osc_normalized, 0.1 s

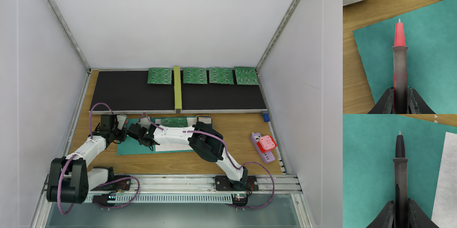R 249 134 38, 54 13 -83, 28 -96 2, 12. L 265 270 40, 54 -15 -83, -27 -96 0, 12. Camera -164 7 950, 51 0 -86, 0 -100 0

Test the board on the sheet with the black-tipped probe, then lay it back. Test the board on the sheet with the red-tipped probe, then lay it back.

[0.002, -0.001, -0.012, 0.000, 0.000, 0.000, 1.00, -0.004, -0.003, 0.002, 0.000, 0.000, 0.000, 1.00]
